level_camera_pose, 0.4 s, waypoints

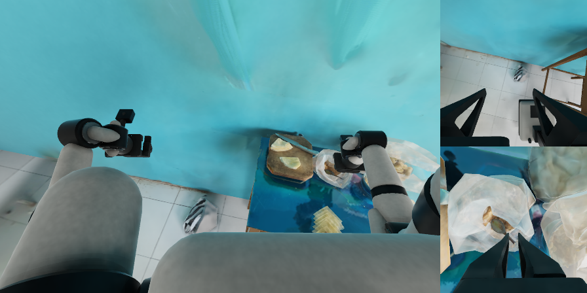R 496 583 438, 25 93 28, 95 -19 -22, 16. L -282 447 420, -1 82 58, 100 0 0, 89. Base. Camera 644, 0 72 70, 100 0 0
R624646359525593528595481478016 L430612355499582558600500500089 B500500500

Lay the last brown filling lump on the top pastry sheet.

R625646360526592528595481477017
